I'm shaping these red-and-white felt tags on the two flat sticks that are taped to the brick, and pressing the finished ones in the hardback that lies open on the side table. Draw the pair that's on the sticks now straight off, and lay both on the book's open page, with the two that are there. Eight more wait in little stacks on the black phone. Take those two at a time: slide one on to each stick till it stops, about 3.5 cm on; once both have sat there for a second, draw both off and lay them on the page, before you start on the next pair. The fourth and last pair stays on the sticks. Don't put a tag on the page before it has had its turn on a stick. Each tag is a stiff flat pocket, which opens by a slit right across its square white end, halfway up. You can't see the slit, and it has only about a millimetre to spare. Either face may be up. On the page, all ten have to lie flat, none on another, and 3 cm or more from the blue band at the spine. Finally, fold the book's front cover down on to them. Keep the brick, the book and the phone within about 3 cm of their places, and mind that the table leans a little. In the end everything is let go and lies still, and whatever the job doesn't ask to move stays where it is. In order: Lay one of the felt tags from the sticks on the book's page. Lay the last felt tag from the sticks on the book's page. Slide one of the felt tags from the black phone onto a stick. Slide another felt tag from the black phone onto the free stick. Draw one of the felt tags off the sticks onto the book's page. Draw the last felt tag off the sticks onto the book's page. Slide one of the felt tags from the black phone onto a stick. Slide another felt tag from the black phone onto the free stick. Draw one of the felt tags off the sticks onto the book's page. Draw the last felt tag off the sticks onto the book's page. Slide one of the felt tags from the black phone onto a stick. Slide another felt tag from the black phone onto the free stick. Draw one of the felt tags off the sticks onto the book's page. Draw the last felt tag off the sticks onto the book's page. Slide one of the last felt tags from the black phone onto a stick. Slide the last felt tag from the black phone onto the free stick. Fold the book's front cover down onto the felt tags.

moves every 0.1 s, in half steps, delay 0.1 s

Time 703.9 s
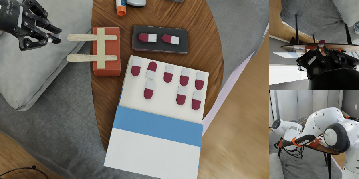C574 R457648325561579503496499600025e401556211

R501496498
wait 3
R507498500499498497490
R514498500
R513500499
R516502501
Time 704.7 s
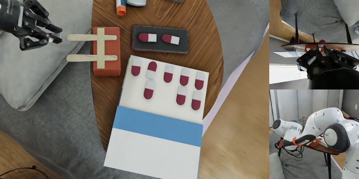C574 R458647325562579503496499600025e401556211

R518502502
R514504504
R516504505499496502490
R519506508
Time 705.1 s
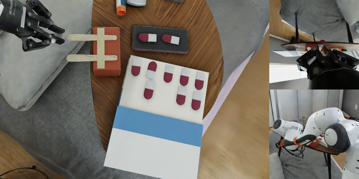C574 R460647324563578503496499600024e401556210

R516506508
R512506510501494503490
R510506511501494503490
R507506512501494503490
